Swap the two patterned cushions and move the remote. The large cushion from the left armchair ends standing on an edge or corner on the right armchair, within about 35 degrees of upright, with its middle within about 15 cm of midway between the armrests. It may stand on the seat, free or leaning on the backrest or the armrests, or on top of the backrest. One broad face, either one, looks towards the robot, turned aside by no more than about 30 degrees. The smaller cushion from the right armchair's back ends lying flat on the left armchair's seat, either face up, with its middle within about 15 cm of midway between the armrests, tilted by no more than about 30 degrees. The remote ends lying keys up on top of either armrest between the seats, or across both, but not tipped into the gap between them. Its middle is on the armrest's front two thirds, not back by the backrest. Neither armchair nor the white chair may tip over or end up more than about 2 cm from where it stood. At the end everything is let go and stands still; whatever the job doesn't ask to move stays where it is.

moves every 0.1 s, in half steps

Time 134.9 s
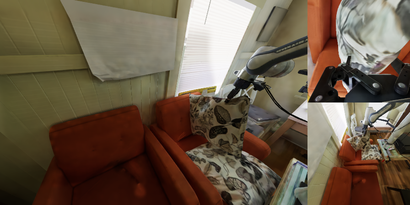C531 R634585403486599508423494436088e666473289

R482548448490504493500
R484548449490504493500
R484548449490504493500
R486548450490504493500
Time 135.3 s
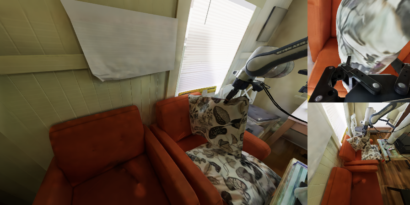C531 R632585401488599509424497435088e665473288

R486550450490504493500
R488550451490504493500
R488550449491504491500
R488550449491504491500
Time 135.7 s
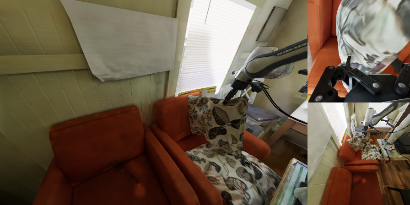C531 R629585399490599511425500434088e665473286

R488550449491504491500
R490548450491504491500
R493550449491506491500
R493550449491506491500
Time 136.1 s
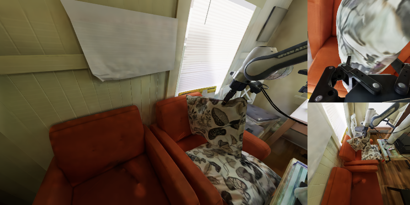C531 R626585398493599513426503433088e664473284

R493550449491506491500
R495550450491504491500
R495550450493504492500
R496550451493504492500
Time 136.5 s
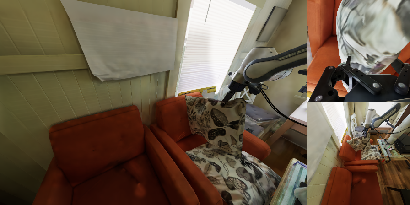C531 R623586396495599514427506432088e663473283

R496550451493506492500
R496550451491506491500
R498550452491506491500
R498550452491506491500
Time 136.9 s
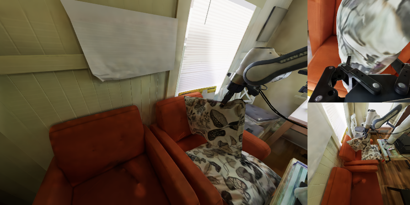C531 R621586394498599516428509432088e662473281

R498550452493506492500
R498550452493506492500
R500550453493506492500
R500550453494506490500
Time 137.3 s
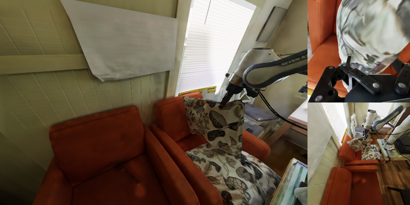C531 R618587392500598518429512431088e662473280

R500550453494506490500
R502550454494506490500
R504550454493506492500
R504550454493506492500
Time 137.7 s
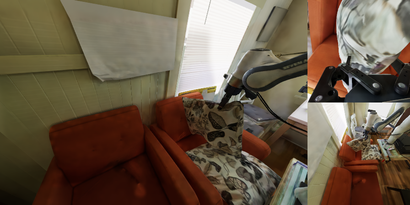C531 R616587390502598520430516430088e661474279

R505550455493506492500
R505550455494506490500
R510548460493506492500
R510548460493506492500
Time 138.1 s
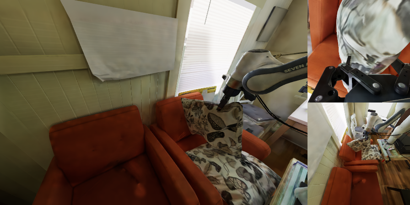C531 R613588388505598521432518429088e660474278

R511548458493508492500
R509548457495508493500
R507548456496506491500
R507550456496506491500
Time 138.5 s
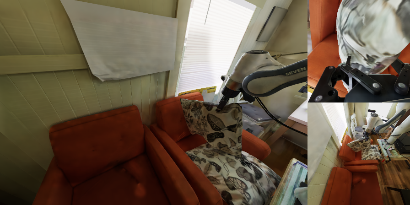C531 R611589386506597523433521429088e660474277

R509550457496506491500
R511548458496508491500
R511548458496508491500
R516546461495508493500
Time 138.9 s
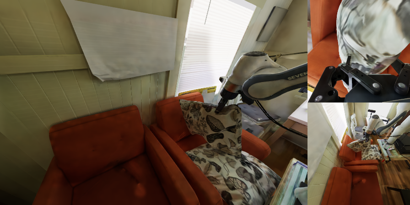C531 R609590384508597525435524428088e659474277

R520544466492508494500
R525542470492510494500
R526542473491510495500
R526542473491510495500
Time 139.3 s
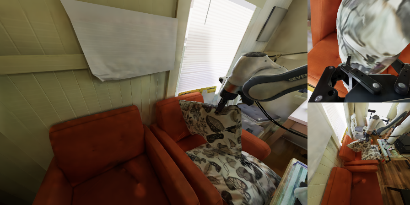C531 R608590384509596525435525428088e659474276

R526542473491510495500
R526542473491510495500
R526542473491510495500
R526542473491510495500
R521544468494510495500
R518544466495510493500
R512546464496508491500
R511546463496508491500
R512546464496508491500
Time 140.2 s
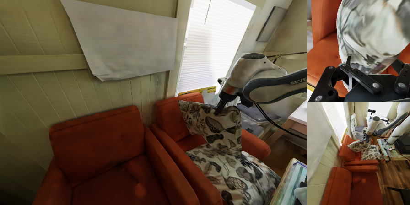C531 R606591382511596527437527428088e658474276

R511544465496508491500
R513544466496508491500
R512542468495508493500
R514542469495508493500
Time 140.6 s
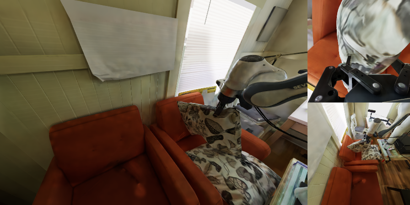C531 R604592380513595528439530427088e658474275

R513540471495510493500
R511540470496510491500
R510540472496510491500
R510540472496510491500
